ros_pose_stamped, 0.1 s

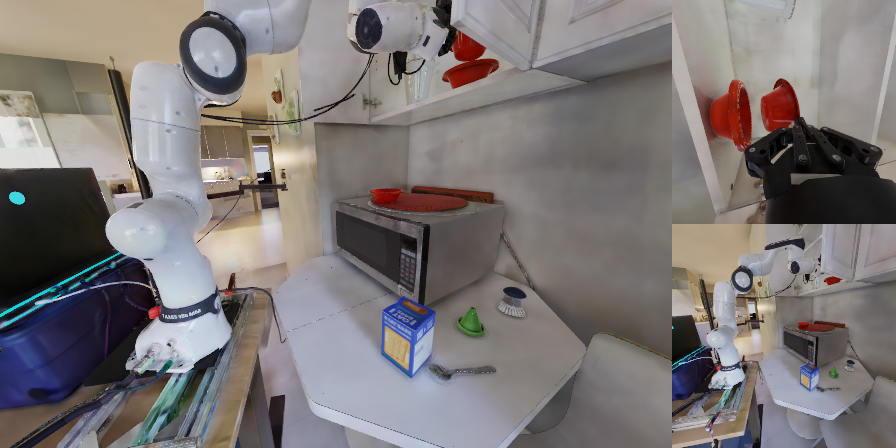R 769 158 850, 90 37 24, -21 -11 97, 5. Camera 300 -513 490, 13 95 -27, 99 -15 -4
pose: {position: {x: 0.7689, y: 0.1578, z: 0.8498}, orientation: {x: 0.350, y: 0.508, z: 0.657, w: 0.433}}
gripper: {position: 0.0047}

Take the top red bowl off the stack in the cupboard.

pose: {position: {x: 0.7135, y: 0.1385, z: 0.8472}, orientation: {x: 0.345, y: 0.513, z: 0.655, w: 0.434}}
gripper: {position: 0.0037}
